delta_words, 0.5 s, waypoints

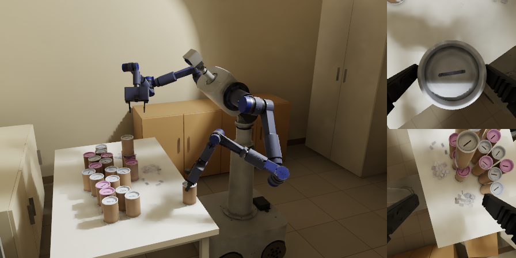R -355 626 2052, 3 91 -42, -100 -1 -9, 82. L -19 848 1508, -42 90 11, 26 1 96, 81. Base. Camera 949, 0 34 94, 100 0 0

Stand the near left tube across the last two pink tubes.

R right 0 tipaway 0 open 1 L down 12 away 1 tipaway 0 close 24 B500500500
